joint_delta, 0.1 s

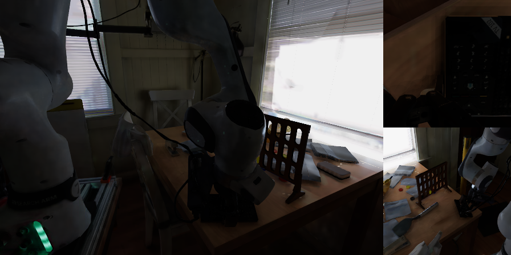R joints -3 19 1 -145 62 156 -51, 423 18 21, 6 38 -92, 14 91 38, 72. Camera 255 -430 422, 15 94 -31, 99 -16 0

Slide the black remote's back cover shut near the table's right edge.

R499501501501502502497497
